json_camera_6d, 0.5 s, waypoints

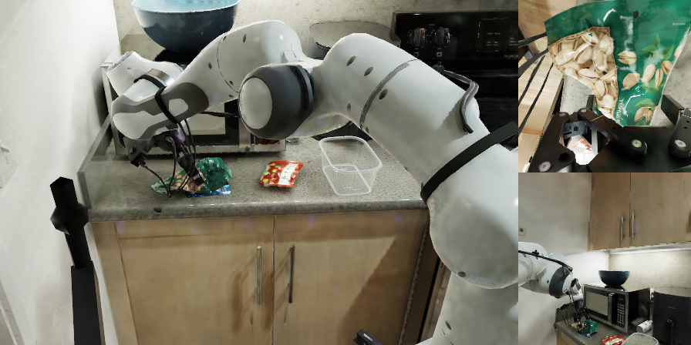R -160 8 1185, 39 71 58, -37 -46 81, 88. Camera 651, 0 -86 -51
{"arm": {"position": [-0.160, 0.008, 1.185], "rotation": [-0.844, 0.529, -0.086, -0.369, -0.458, 0.809], "gripper": 0.088}}

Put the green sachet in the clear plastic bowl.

{"arm": {"position": [-0.156, 0.010, 1.189], "rotation": [-0.845, 0.530, -0.074, -0.369, -0.477, 0.797], "gripper": 0.044}}
